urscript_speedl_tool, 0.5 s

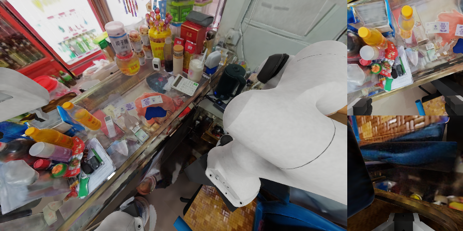R 430 872 151, 48 87 -10, -72 46 52, 0. L -355 239 103, 1 100 -1, 86 -1 51, 78. Camera 600, 0 88 48, 100 0 0

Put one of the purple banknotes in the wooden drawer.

speedl(in_tool([-0.060, 0.015, -0.176, -0.08, 0.06, 0.02]), a=5) # right
rq_move(255) # right
speedl(in_tool([0.000, 0.000, 0.000, 0.00, 0.00, 0.00]), a=5) # left
rq_move(0) # left
